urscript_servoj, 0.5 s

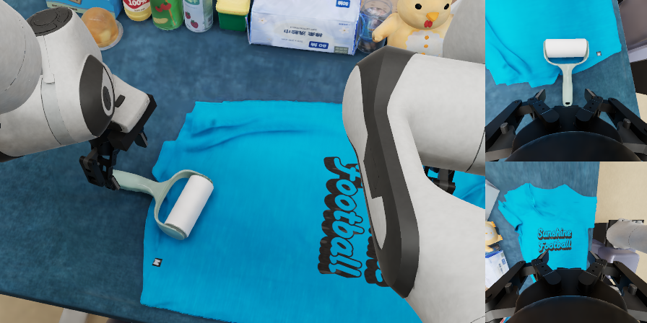R joints 1 -40 0 -153 0 111 46, 325 -245 309, -3 0 -100, -100 0 3, 85. L joints -33 3 29 -155 -28 152 79, 386 204 76, -6 -20 -98, -97 24 1, 85. Camera -113 -101 1055, 48 10 -87, 21 -98 0
servoj([0.0103, -0.7047, 0.0041, -2.6754, 0.0059, 1.9420, 0.7947]) # right
rq_move(0) # right
servoj([-0.5814, 0.0459, 0.4988, -2.7047, -0.4874, 2.6500, 1.3830]) # left
rq_move(0) # left

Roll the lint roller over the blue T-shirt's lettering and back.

servoj([-0.5240, -0.1387, 0.5057, -2.7473, -0.3073, 2.5566, 1.2451]) # left
